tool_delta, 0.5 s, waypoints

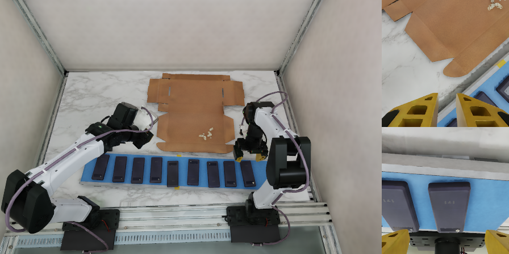R 261 887 366, 1 94 -34, 100 1 6, 66. L -137 817 441, 41 79 45, 73 1 -68, 15. Camera 977, 3 87 50, 100 -4 0

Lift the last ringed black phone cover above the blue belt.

R502502499498503498501 L488503503498497502499
